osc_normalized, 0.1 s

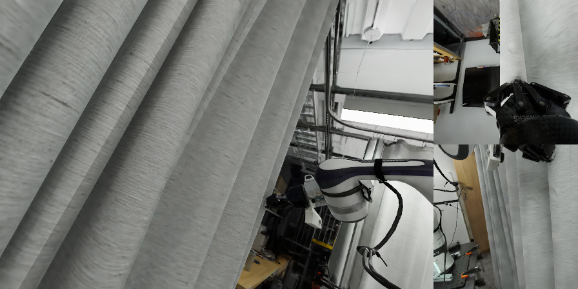R 552 -317 501, 82 0 -57, 0 100 -1, 4. Camera 200 439 474, 66 -72 20, -73 -55 41

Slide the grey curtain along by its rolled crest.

[-0.008, 0.051, 0.000, -0.003, 0.000, -0.003, 1.00]
